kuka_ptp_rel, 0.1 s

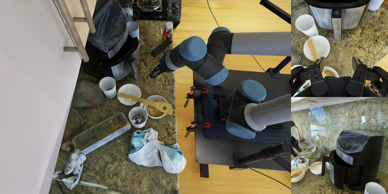R joints -199 -108 131 -140 -99 18, 437 -52 251, 38 -30 -87, -63 -77 -2, 56. Camera 452 443 949, 3 -45 -89, -100 -7 0

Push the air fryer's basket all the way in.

PTP_REL {A1 0.41, A2 3.95, A3 0.93, A4 -8.02, A5 -1.40, A6 -0.47}
GRIP(56.0)
